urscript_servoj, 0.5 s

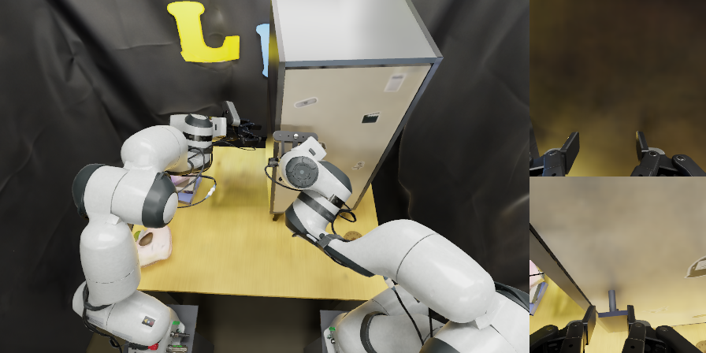R joints 30 -31 3 -147 -33 146 56, 455 -94 561, 63 1 -77, -1 -100 -2, 38. L joints -19 22 6 -108 -93 126 116, 666 0 452, 28 -89 -37, -93 -34 13, 64. Camera -132 -26 1382, 54 1 -84, 3 -100 1
servoj([0.5268, -0.5359, 0.0464, -2.5636, -0.5726, 2.5494, 0.9821]) # right
rq_move(148) # right
servoj([-0.3303, 0.3837, 0.1089, -1.8889, -1.6196, 2.1949, 2.0273]) # left
rq_move(73) # left

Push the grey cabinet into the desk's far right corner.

servoj([0.5030, -0.5081, 0.0482, -2.5702, -0.6101, 2.5817, 0.9897]) # right
rq_move(255) # right
servoj([-0.3320, 0.4189, 0.1066, -1.8489, -1.6535, 2.2002, 2.0339]) # left
rq_move(75) # left
